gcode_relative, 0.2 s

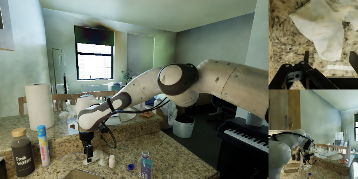R 667 365 29, -1 -1 -100, -100 -5 1, 74. Camera -4 465 539, 85 -49 -19, -49 -87 3

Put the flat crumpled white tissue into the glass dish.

G91 G1 X-0.3 Y0.0 Z-0.1 A0.0 B0.0 C0.0 S74.3
